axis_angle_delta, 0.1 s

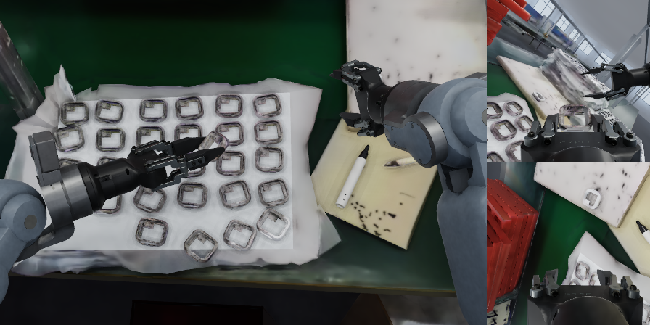R 734 -161 200, 58 34 -74, -67 -32 -67, 60. L 646 25 185, 46 -88 -14, -65 -44 62, 49. Camera 228 -42 989, 44 2 -90, 5 -100 0

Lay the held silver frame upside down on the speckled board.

right position: -3.6 2.8 2.0; rotation: 0.83 0.37 -0.42 19.0; gripper: 6.1
left position: 2.4 -4.4 0.9; rotation: -0.89 0.41 0.21 11.3; gripper: 3.6
